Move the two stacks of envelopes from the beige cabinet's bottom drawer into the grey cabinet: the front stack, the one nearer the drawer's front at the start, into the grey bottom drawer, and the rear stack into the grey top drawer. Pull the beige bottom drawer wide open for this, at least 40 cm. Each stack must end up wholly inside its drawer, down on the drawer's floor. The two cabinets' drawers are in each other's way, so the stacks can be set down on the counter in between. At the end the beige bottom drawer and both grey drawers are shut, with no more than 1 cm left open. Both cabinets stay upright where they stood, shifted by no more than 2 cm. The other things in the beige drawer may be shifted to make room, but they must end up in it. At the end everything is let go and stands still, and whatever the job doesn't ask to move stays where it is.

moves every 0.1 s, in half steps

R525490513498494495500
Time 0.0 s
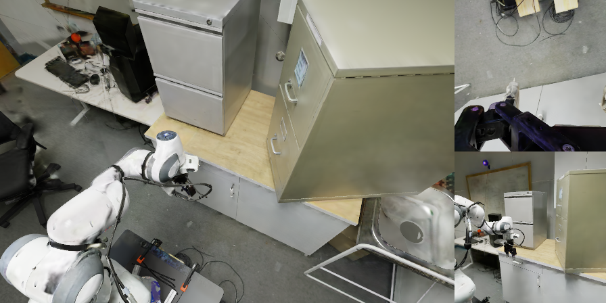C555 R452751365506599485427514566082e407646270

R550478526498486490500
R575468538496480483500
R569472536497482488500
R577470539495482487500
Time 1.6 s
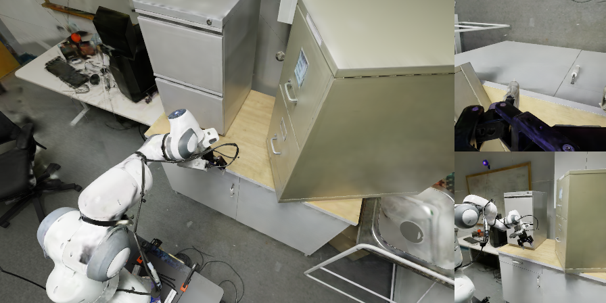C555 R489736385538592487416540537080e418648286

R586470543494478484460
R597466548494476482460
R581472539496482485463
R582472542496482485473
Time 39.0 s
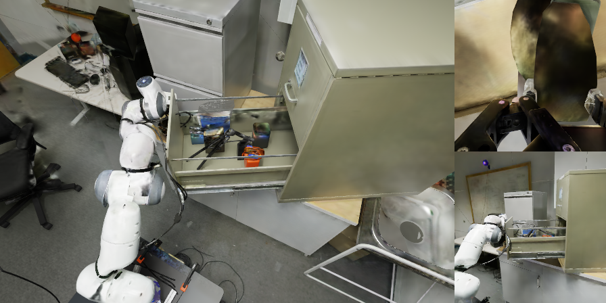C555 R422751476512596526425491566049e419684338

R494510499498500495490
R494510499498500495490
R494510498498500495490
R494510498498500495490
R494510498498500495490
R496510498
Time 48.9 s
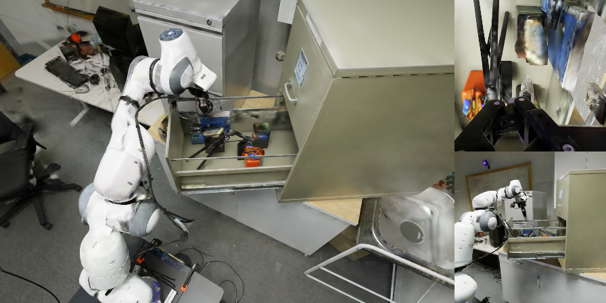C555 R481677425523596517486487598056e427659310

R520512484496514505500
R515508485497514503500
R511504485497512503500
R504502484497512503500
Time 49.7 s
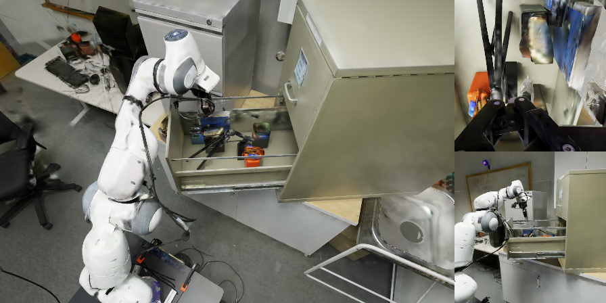C555 R483678423522596514490488599056e428660312

R501500494
hold
R497500497
R496500498
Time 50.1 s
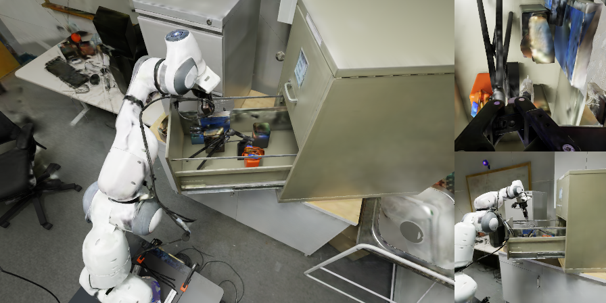C555 R484678423522597514492488599056e428660312

R496498498
R496498498
hold
hold
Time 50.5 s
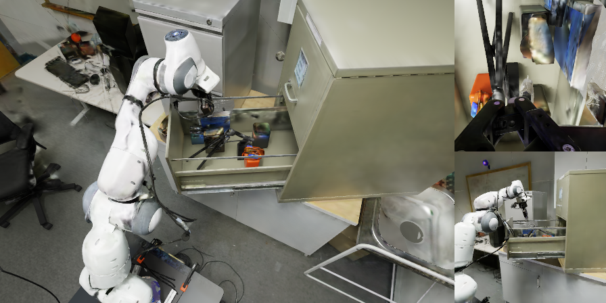C555 R483678423522597514492488599056e428660312

hold
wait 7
R501532503494496504500
R500562504488492508500
R503588508484488513500
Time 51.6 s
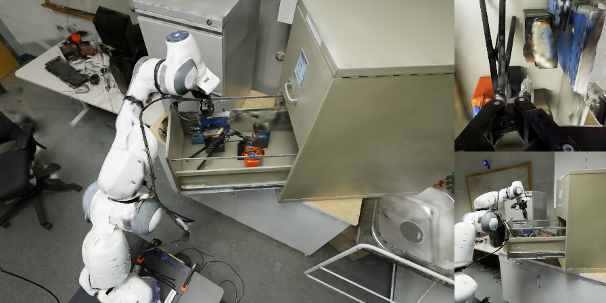C555 R482681423520597511492491599056e428660312

R506574511487488510500
R511578511492490508500
R510580507497492507500
R511590505499494506500
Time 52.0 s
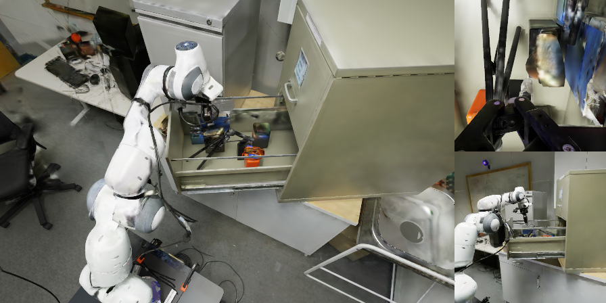C555 R482694424515599506490496599056e430661314

R510596502501494507500
R507592499502494505500
R506580496502494505500
R502558494503494503500
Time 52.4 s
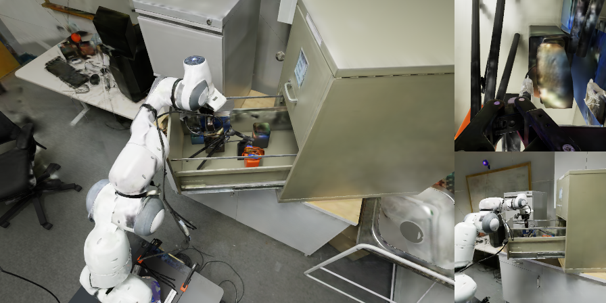C555 R483708424512599504490497599056e430660312

R502546496506494502500
R503536499506494502500
R503532499506494502500
R504528500504494502500
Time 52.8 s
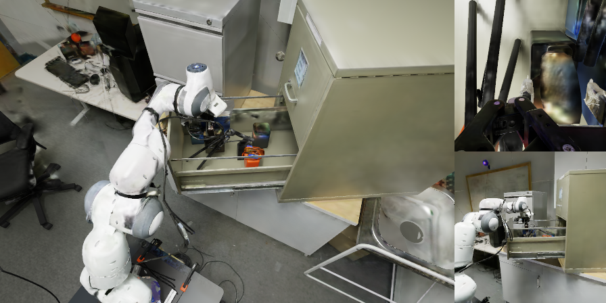C555 R483714423510599504490497599056e430659310

R506524502504494500500
R506520502504494500500
R505518504506494501500
R505518504506494501500
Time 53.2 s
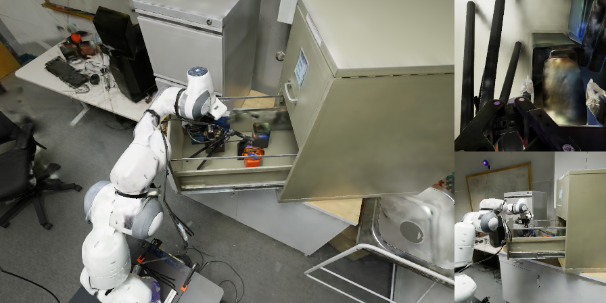C555 R483717423509599504490497599056e430659310

R505518504506494501500
R505512504504494500500
R505506504504494500500
R507500505504494500500
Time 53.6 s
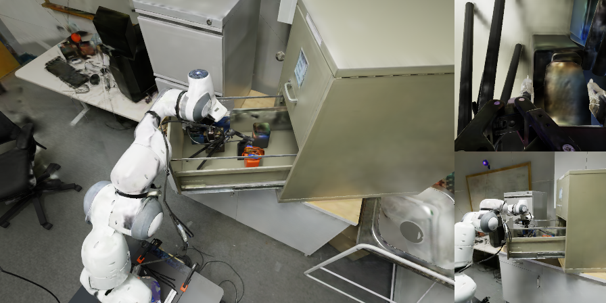C555 R482719423509600504490497599056e430659310

R507498505504494500500
R506498507504494500500
R506498507504494500500
R504500506504494500500
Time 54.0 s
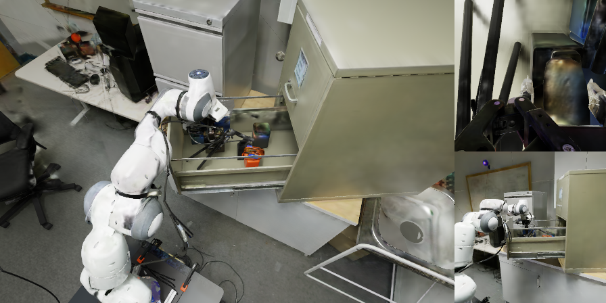C555 R483719423509599505489496599056e430659310

R503500503
hold
hold
R496500500
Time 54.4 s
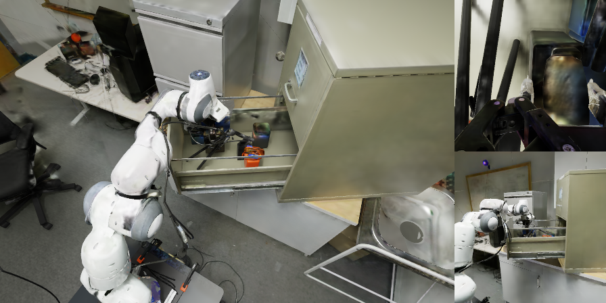C555 R483719424509599506487495599056e430659309

hold
hold
hold
hold
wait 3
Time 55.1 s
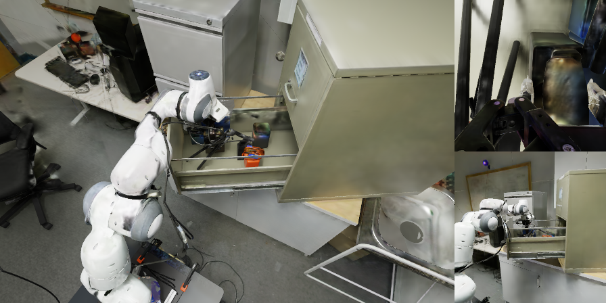C555 R483719423509599506487495599056e430658309

R501500503500500500460
R501500503500500500460
R501500503500500500460
R500502500500500500460
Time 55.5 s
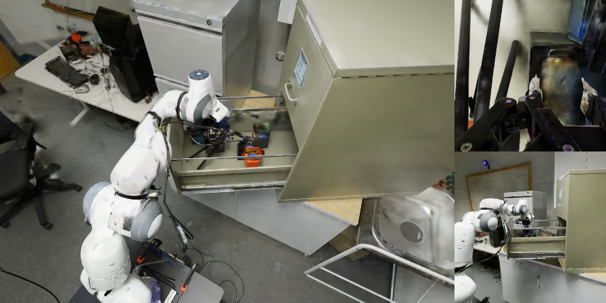C555 R483719424509599507487495599039e430658309

R500502500500500500461
R500502500500500500461
R500502500500500500461
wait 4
R500494500
R500486500499500497490
R500466500500500496490
R502446501499500493490
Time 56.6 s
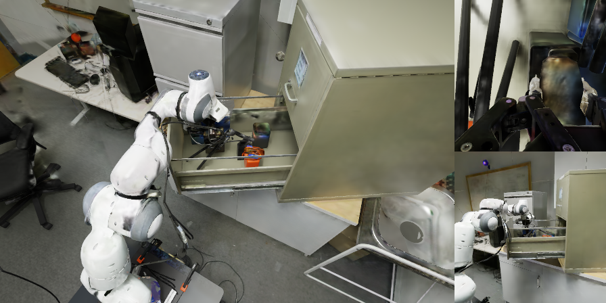C555 R483719424509599507487495599039e430658309

R500410500500500489490
R497376497500502485490
R493352495500502480490
R487340495499502478490
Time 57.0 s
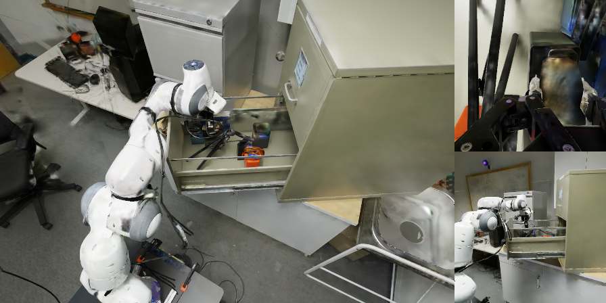C555 R482705424513599508486494599039e429658309

R480338496499504476490
R477340499499504476490
R475348483503512477490
R475354467509518480490
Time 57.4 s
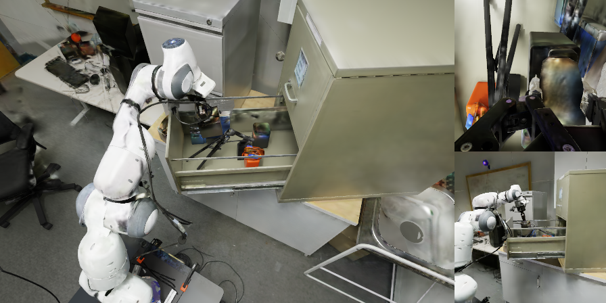C555 R478685422522597510485494599039e426657309

R474362454512522481490
R469362439514524482490
R460364431513524484490
R451366427515526485490
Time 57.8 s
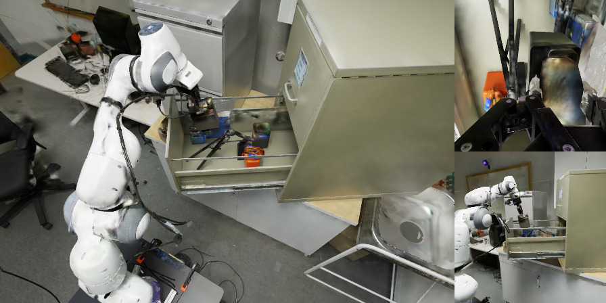C555 R472667416528595515492487599039e422654303

R443372426515526485490
R441376425515526485490
R434384424515524485490
R433388423515524485490
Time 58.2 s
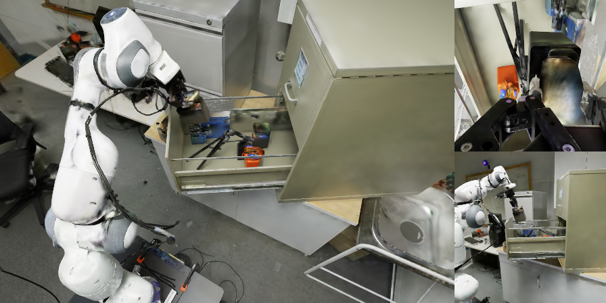C555 R462650407534592520500479598039e417650295

R430392424517524486490
R427396426516526487490
R452424445511520489490
R477452462508516492490
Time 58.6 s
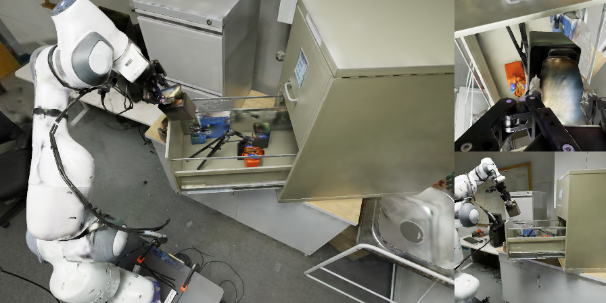C555 R451638398539589523506473596039e412648289

R502472481504512495490
R515484491502512494490
R516486494502510494490
R514484493502510494490
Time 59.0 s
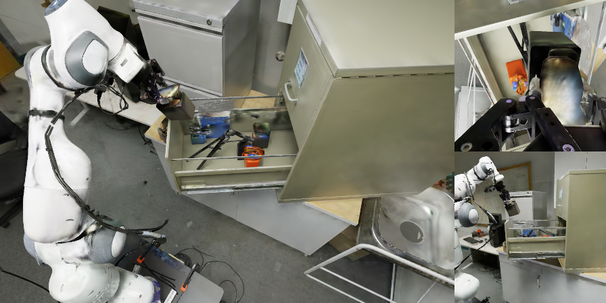C555 R451637397541588523508472596039e412648288

R509486495502508496490
R503488497
R500490500
R499492502
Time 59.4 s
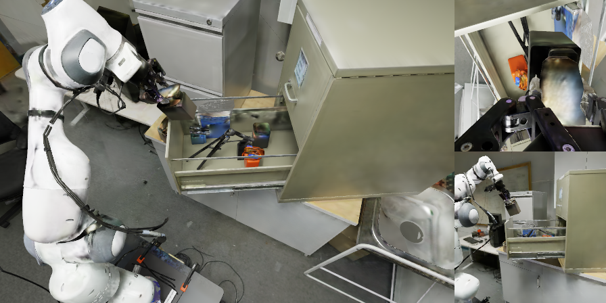C555 R452635396543588522510471595039e412648288

R500496504
hold
hold
hold
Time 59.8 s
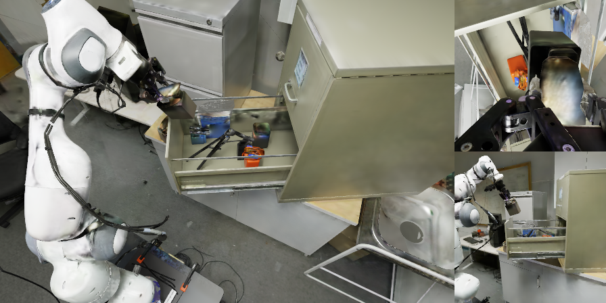C555 R452635397543588522510471595039e412648290

hold
hold
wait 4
R471498487500504504490
R441496479501508507490
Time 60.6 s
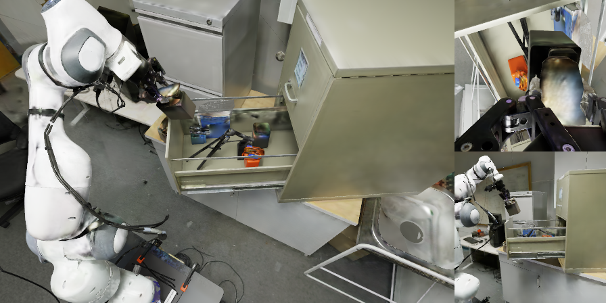C555 R451635396542588521511471595039e412648290

R416492473503514512490
R431492479505510509490
R427498478504514510490
R426506475503518512490
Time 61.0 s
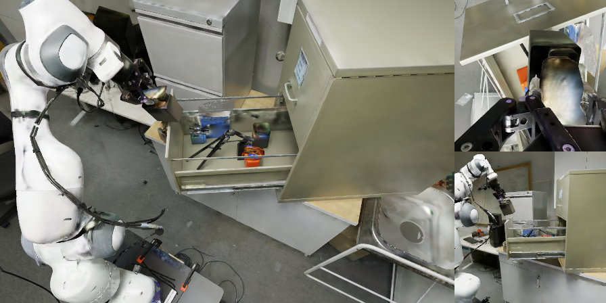C555 R440634393539590520519471594039e410648289

R412514471504520515490
R431512479503516512490
R430524476504516515490
R427538473503520519490
